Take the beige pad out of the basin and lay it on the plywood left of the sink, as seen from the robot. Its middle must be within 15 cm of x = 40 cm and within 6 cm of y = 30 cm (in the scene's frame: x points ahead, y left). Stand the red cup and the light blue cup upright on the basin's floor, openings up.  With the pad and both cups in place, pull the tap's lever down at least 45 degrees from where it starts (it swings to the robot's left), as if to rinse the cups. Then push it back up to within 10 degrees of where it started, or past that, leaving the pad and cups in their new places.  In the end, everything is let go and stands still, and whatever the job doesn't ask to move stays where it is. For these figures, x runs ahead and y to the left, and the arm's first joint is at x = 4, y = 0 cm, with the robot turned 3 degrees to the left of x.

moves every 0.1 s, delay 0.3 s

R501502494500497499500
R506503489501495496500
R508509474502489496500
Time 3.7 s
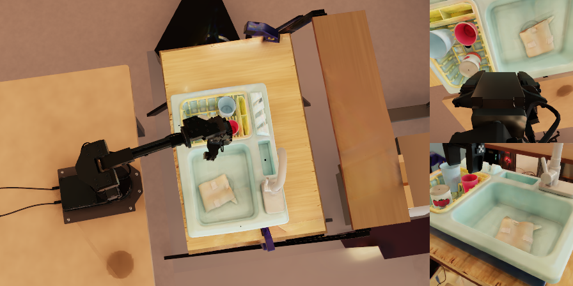C578 R495806310486599495504506600051

R511514460503485493500
R512522447504483492500
R512529441504482492500
R509535452502489494500
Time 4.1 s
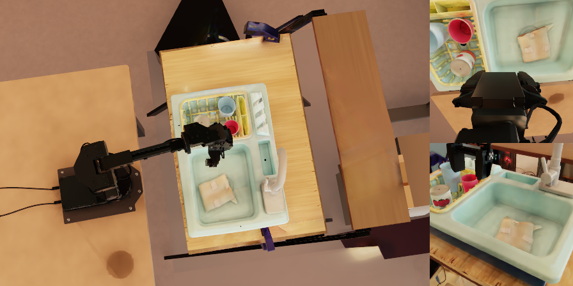C578 R497811303488599496486502599051

R506538465501494495500
R504531483501497497500
R503522493
R504511497
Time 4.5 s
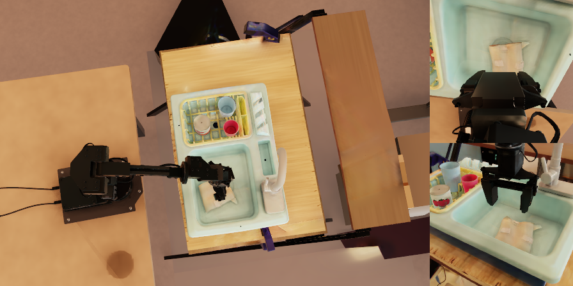C578 R500823285499600499465501594051

R504504498
R504501498
R505500499
R505501499
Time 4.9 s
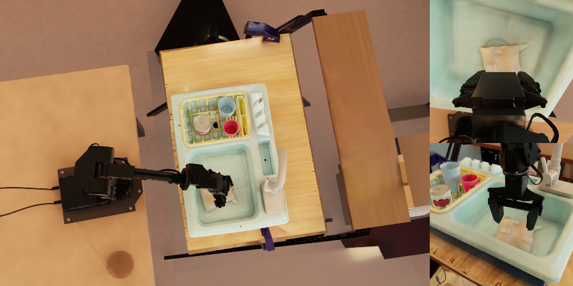C578 R500828283499600499465500594051

R504500499
R503500500
R503499500
R502500499
hold
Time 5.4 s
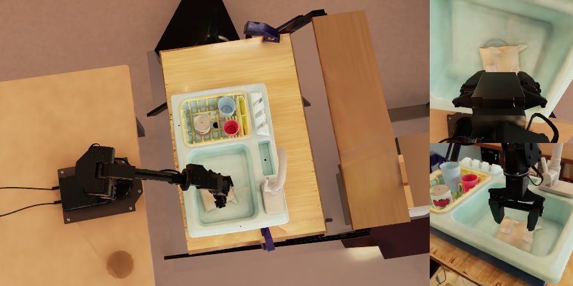C578 R500829283499600499465500594051

hold
hold
hold
R500506501
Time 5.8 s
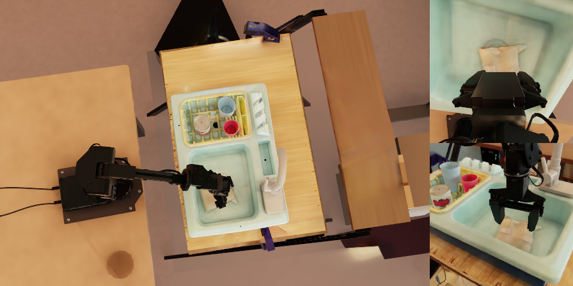C578 R500829283499600499465500594051

R500512502
R500519502
R498525502
R497522501
R497517502
R498509502500500501495
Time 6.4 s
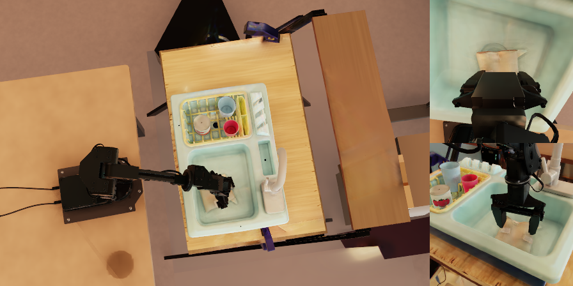C578 R502835283501600499465501594051

R498505501500500501495
R498504501500500501490
R498503501500500502490
R497503501500500502490
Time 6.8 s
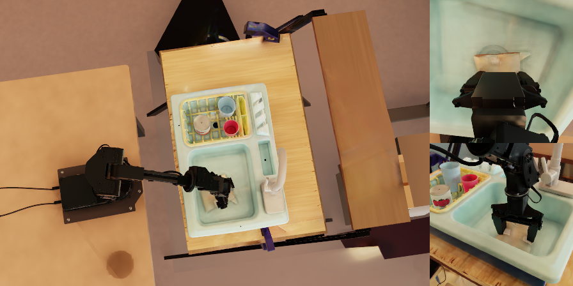C578 R502838283502600499465501594047

R497503501500500502490
R498503501500500501490
R498502501500500501490
R498502501500499501490
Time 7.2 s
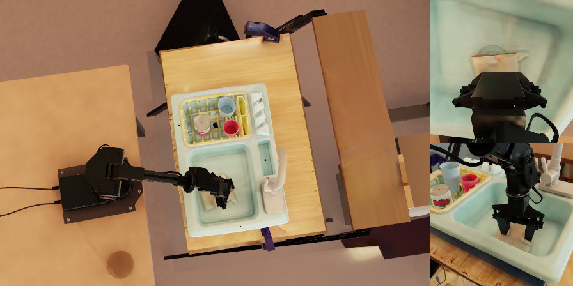C578 R502838283502600499465501594033

R498502501500499501490
R499501499500500501490
R500499499500501500491
R501498499500500499492
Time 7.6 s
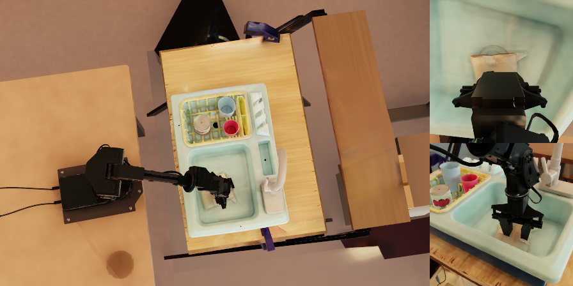C578 R501839284500600499464501593020

R501498499500500499494
R500499499500500500495
R500499500500500500495
R501499499500501500495
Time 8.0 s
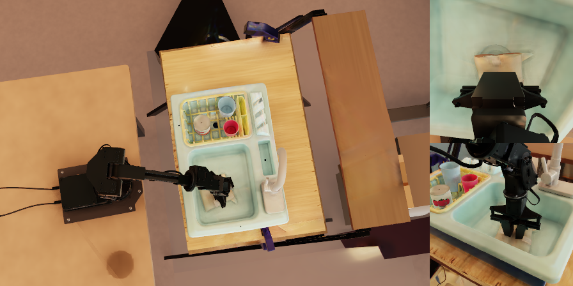C578 R501839284500600500464500593009

R501499500500500500495
R501494500500500499505
R501488500
R502471501
R502456501
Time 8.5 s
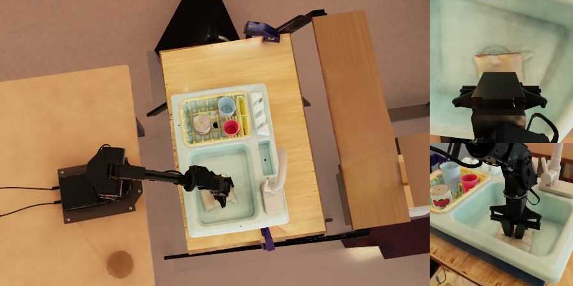C578 R501839284500600500464500593009

R504449501
R505447502499499496500
R504460502499499497500
R504472502500500497500
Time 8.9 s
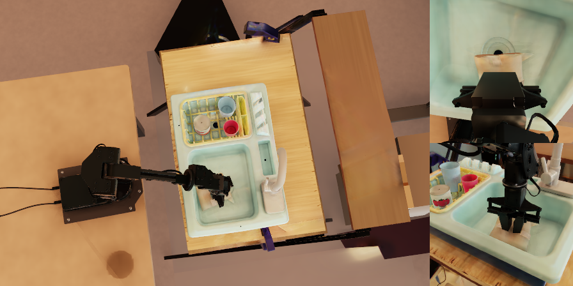C578 R499829284495600500464498593009

R502484502
R502491502
R501493501
R501493501
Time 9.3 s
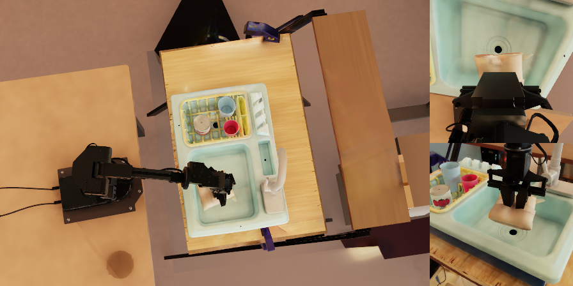C578 R500819284496600500465499594009

R501493502
R501494501
R501495502
R501498502
hold
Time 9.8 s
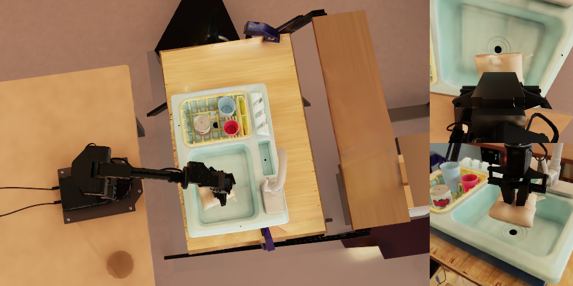C578 R500818284497600500465499594009

hold
hold
hold
R499497506
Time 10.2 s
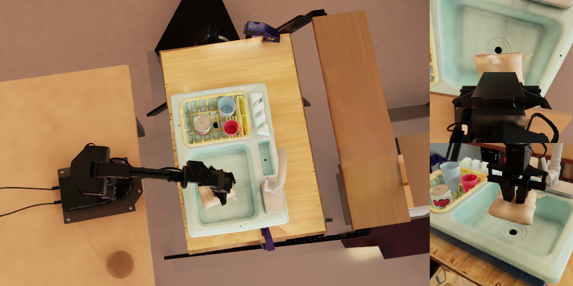C578 R501818284498600500465499594009

R498493512
R496487529
R494481542
R493482558500498499500
R492486567500499499500
R491493573500499500500
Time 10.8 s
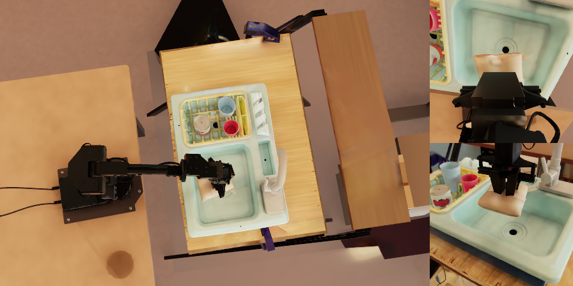C578 R499813293497600500468499595009

R491499574500500500500
R490504574499501501500
R490507574498501502500
R490507574498501501500
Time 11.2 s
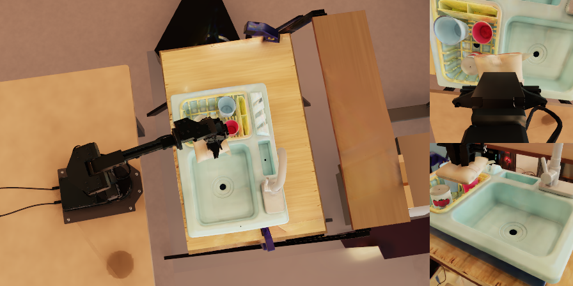C578 R496807319501600502474499597009

R490508574499501501500
R490513573499501502500
R490518572498502502500
R491537560498502502500
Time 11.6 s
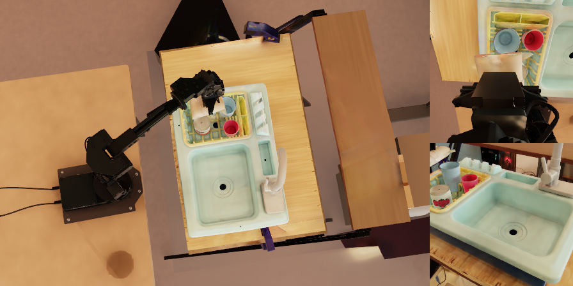C578 R494806347501600501481499598009

R492555550498500501500
R495567529497500502500
R498570513
R500557502
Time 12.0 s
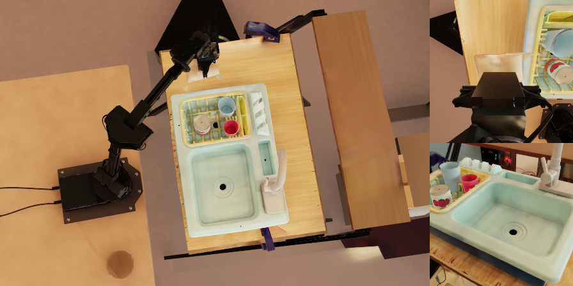C578 R490816369499600500485500599009

R499548496
R500534497
R500526497
R500517497499501500540
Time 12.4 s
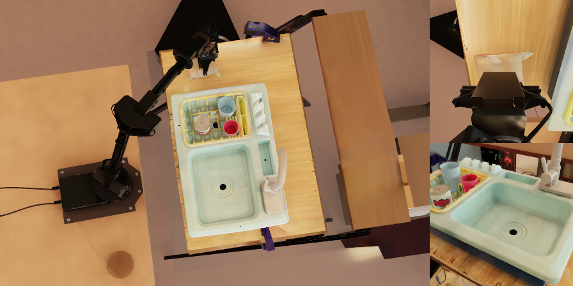C578 R490836374500600501484499599009

R500510497499501500540
R501507497499500501532
R501507498499500501512
R501506498
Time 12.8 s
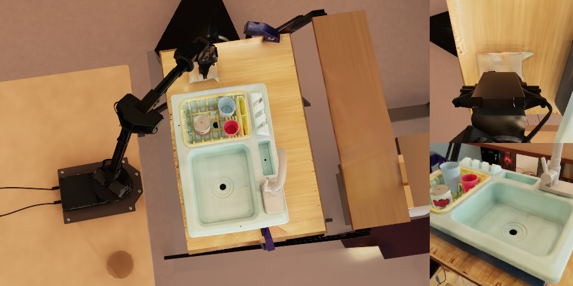C578 R490841374500600501485499599039

R501506498
R500505498
R499504499
hold
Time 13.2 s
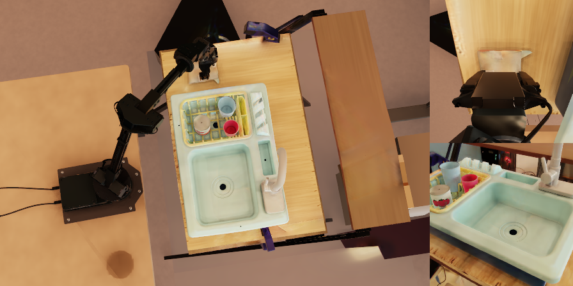C578 R490841374500600500485500599051

hold
hold
hold
R500494500
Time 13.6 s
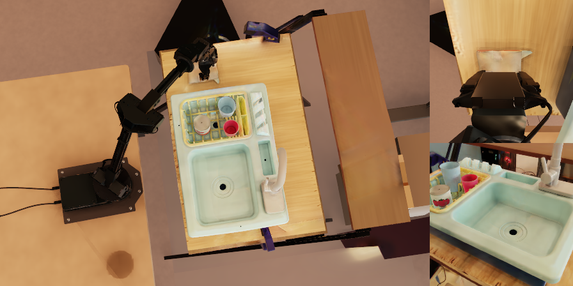C578 R490842374499600500484500599051

R501487500
R501470500
R500455500
R503439500
R504429498
R513435482501500497495
R520446467500499497495
R530468450498501498490
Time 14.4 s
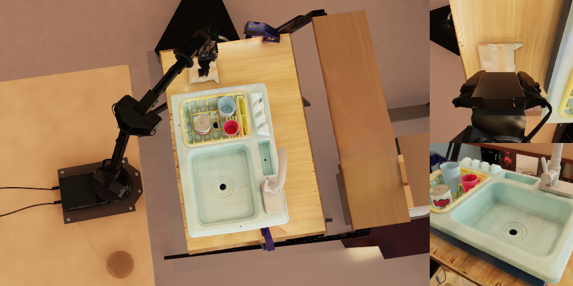C578 R489828373497600496485503599051

R537483440498503498490
R533496442498503498490
R528503449498503499490
R517506467498503499491
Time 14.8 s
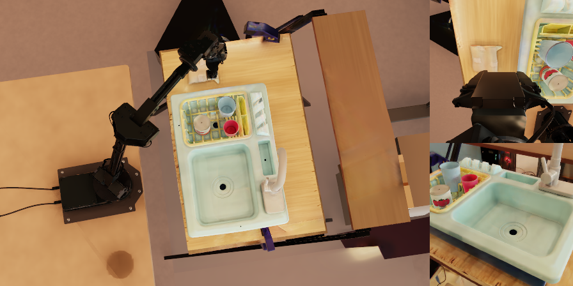C578 R497811361499600496482504598042

R509507482499502499495
R503503493
R501498497
R501497499
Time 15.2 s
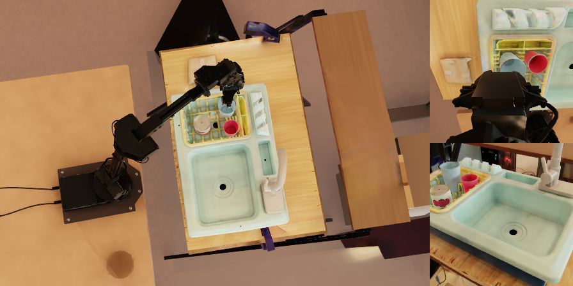C578 R507814344498600492486508599028

R500497499
R500496499
R500496500
hold
hold
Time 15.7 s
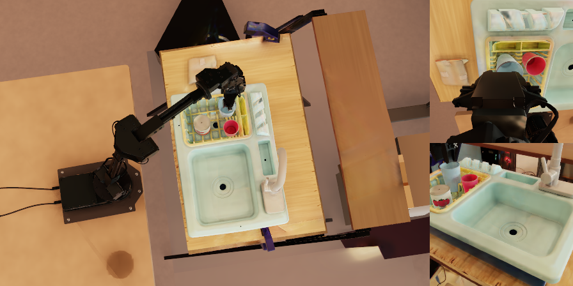C578 R507814343498600492486508599028

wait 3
R499503501
R498508502
R498514503
R497517504
R496516504
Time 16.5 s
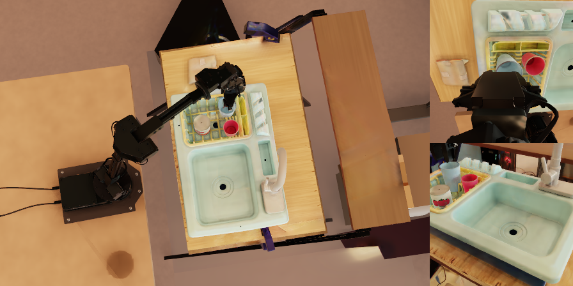C578 R507815344499600492486507599028

R496514504
R498509502500500500494
R498505501500500500494
R499504500499501501488
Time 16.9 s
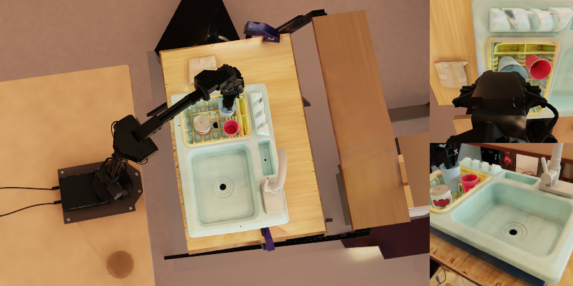C578 R506819344500600493485507599028

R499503501499501501488
R499503501499501501490
R499502501499501501493
R500502500500500500494
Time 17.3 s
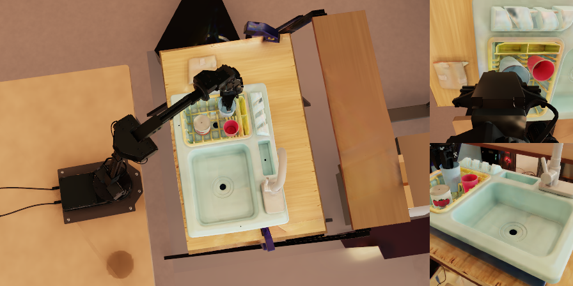C578 R506820345500600493484507599014

R499501500500500500495
R499500500500500500495
R500501500500500501495
R500494500500500500504
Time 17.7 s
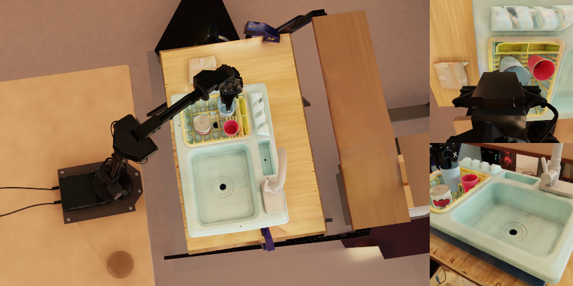C578 R506820345500600493485507599006

R500486500
R500471500
R500458500
R502463500
R501473500
R500486500
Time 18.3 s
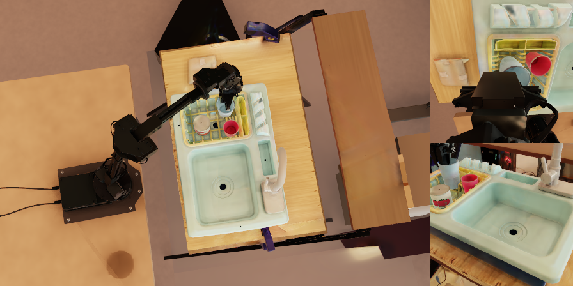C578 R505813344498600491486508599006

R501493500
R499497500
R500497500
R500497501
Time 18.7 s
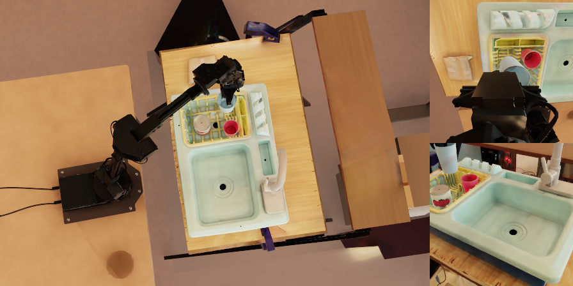C578 R506807345499600492487508599006

R499498500
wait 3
R498499493
R497499487
R493497471
R488499456
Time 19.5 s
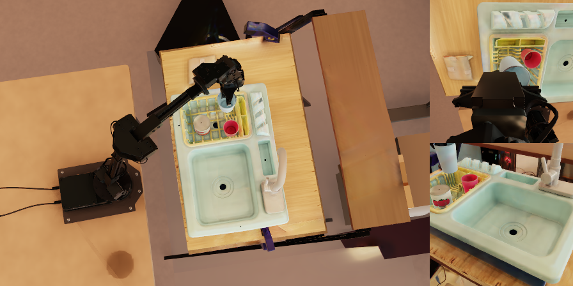C578 R506806345500600493485507599006

R486497440
R485496433501503499500
R484503430501504499500
R484510431501504499500
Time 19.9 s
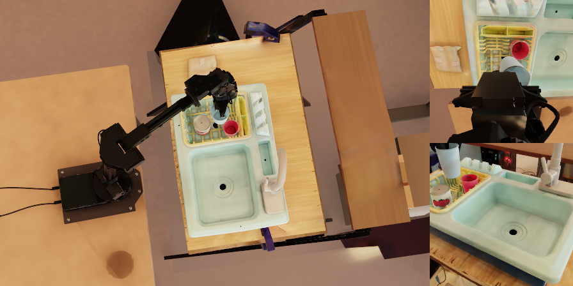C578 R500805331499600492482508598006

R488529447500504499500
R492545463500504499500
R494545480
R497537492
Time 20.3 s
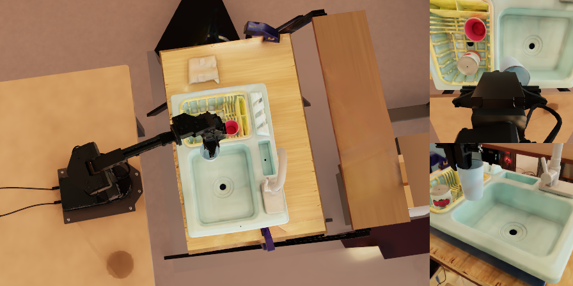C578 R494810307500600493484507598006

R500526497
R499520498
R499512498500501501520
R499507498500501501520
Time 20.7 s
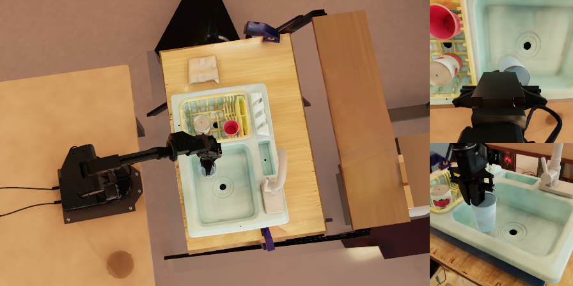C578 R493823303502600493484507598006

R500504498500502501514
R500504498
R500504498
R500504498
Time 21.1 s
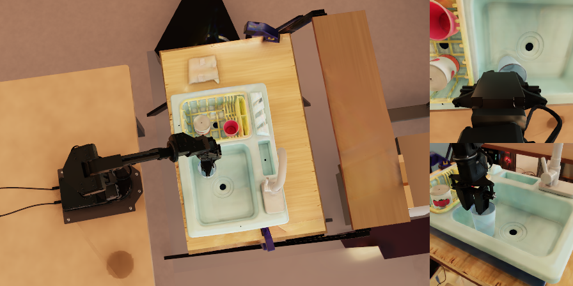C578 R493825303502600493484507598024

R500503499
R500502500
hold
hold
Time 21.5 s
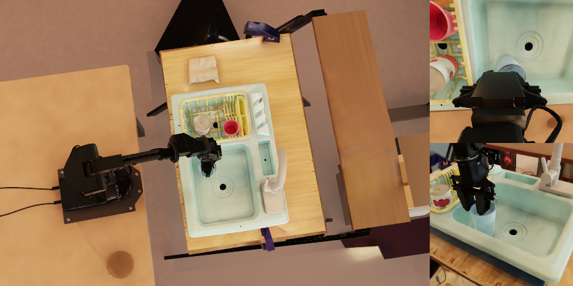C578 R493826302501600493485507599025

hold
R499493501
R500485501
R506471511
R511460522
R525470544
R532488560499498498500
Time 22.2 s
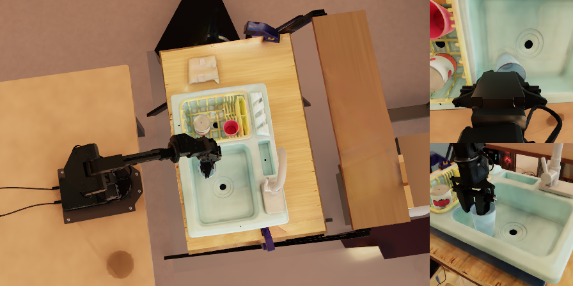C578 R493823302497600492486508599025

R531505563498496501500
R527510558498496501500
R517514537
R508516520
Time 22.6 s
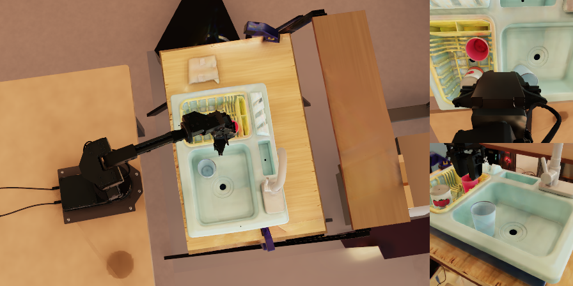C578 R505815321501600493487507599025

R502509508
R502501503
R501498503
R501497503
